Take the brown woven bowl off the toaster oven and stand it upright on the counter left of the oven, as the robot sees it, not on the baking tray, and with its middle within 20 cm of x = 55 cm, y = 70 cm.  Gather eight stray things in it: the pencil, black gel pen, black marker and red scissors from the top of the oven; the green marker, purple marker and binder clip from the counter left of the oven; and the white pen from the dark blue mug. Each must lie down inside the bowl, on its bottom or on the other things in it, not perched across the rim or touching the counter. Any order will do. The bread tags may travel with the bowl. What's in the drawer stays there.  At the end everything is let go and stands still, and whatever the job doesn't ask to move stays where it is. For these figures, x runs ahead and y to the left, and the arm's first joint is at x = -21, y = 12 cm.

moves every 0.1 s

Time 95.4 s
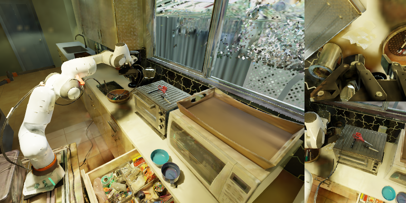C532 R459630552516592536401514510040e377589434

R547468428500490497500
R549474427500490497500
R551482427500489497500
R553487427500489497500
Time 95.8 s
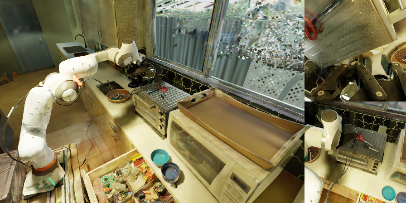C532 R477621532518590539402519500040e380587425

R554494428501489497500
R555498430501489497500
R556503431502489497500
R558507433502489497500
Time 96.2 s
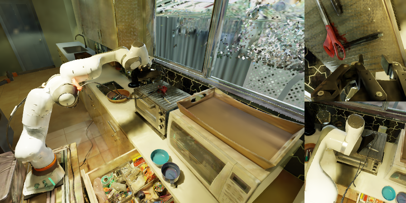C532 R496621510518589542403524490040e386587418

R558510437502489497500
R559511439502489497500
R552509449502491497500
R546507457503492498500
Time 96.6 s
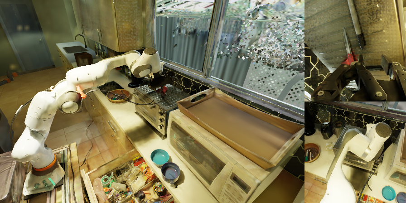C532 R513624490518588544406528482040e395593413

R535504470503493499500
R526502479502494499500
R515500490502496500500
R507498497502498500500
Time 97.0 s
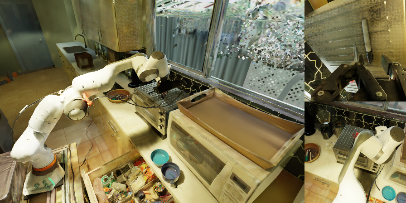C532 R521626483518587546407530478040e402601412

R501497501
R498497502
R497497502
R496498502
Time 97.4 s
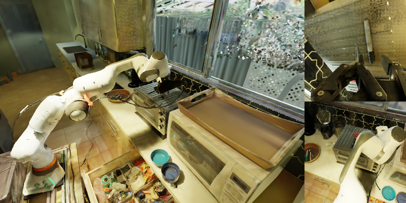C532 R522625483518587547408531478040e402602413

R497499501
R498500501
hold
hold
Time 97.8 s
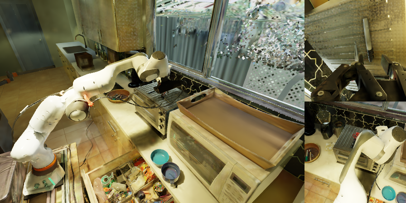C532 R521625483517586548407530477040e403602413

hold
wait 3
R503506498498500500500
R506512497496500499500
R511523496494500499500
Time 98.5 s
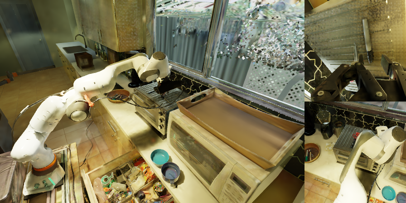C532 R521626483516587547407530477040e403603413

R514531496493500498500
R513533498493500499500
R511532500494500499500e506513506
R509525501496501499500
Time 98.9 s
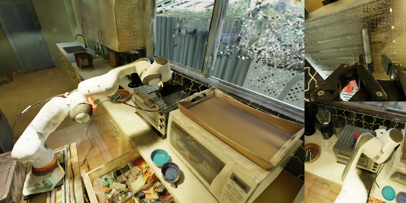C532 R523636484514589543407527474040e405607415

R508518500497501498500
R508511500498501498500
R507508499498501497500
R507507500498501497500
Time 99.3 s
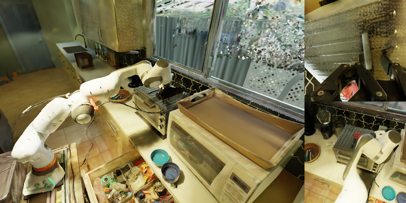C532 R524640485513589543407526474040e406609415

R507507500498501497500
R506508500497501497500
R506509500497501497500
R506508500497501497500
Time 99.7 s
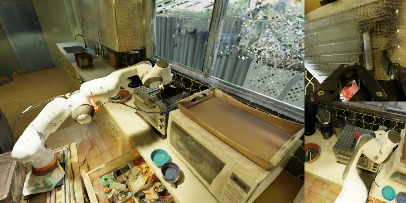C532 R524640485514589543407527474040e406609416

R506508499498502498500
R506508498498502498460
R506508498498502498460
R505508498498502498463
